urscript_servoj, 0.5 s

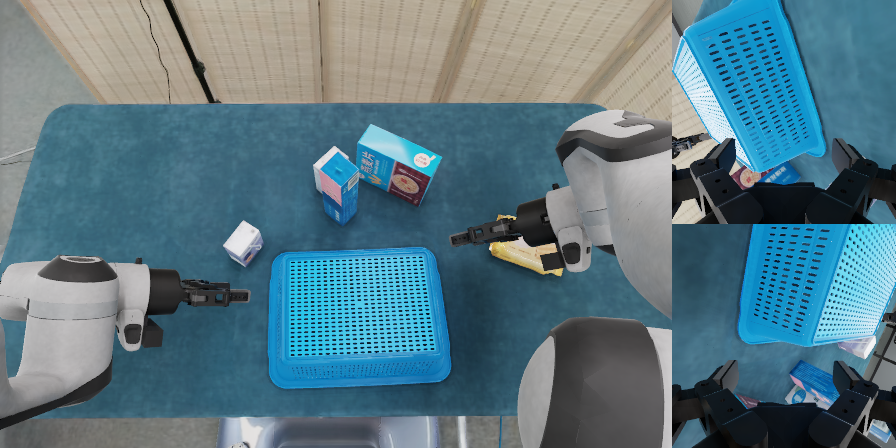R joints 30 21 -51 -132 62 105 58, 462 -268 129, 2 72 -69, -26 67 69, 85. L joints -2 7 12 -154 -76 122 -134, 378 155 97, 12 -80 -59, 33 59 -73, 85. Camera 209 -27 830, 38 0 -92, -1 -100 0
servoj([0.5158, 0.3591, -0.8949, -2.3032, 1.0756, 1.8385, 1.0059]) # right
rq_move(1) # right
servoj([-0.0410, 0.1182, 0.2182, -2.6839, -1.3227, 2.1343, -2.3380]) # left
rq_move(1) # left

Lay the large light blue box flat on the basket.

servoj([0.6069, 0.3198, -0.8947, -2.1920, 0.9807, 1.9378, 1.0766]) # right
rq_move(0) # right
servoj([-0.0491, 0.0143, 0.2151, -2.7096, -1.2433, 2.2138, -2.2274]) # left
